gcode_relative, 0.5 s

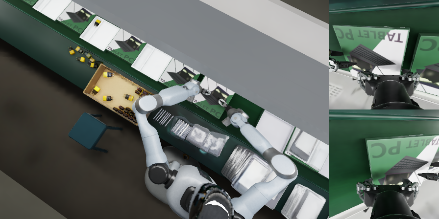R 649 41 73, 51 36 -79, 1 91 42, 103. L 654 215 86, 48 -27 -84, 4 96 -29, 103. Camera 137 264 1368, 17 10 -98, 53 -85 0

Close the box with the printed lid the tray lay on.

T1 G91 G1 X5.2 Y8.1 Z-7.5 A0.7 B2.8 C0.3 S102.9
T2 G91 G1 X4.9 Y8.3 Z-5.9 A0.5 B2.1 C0.1 S103.2
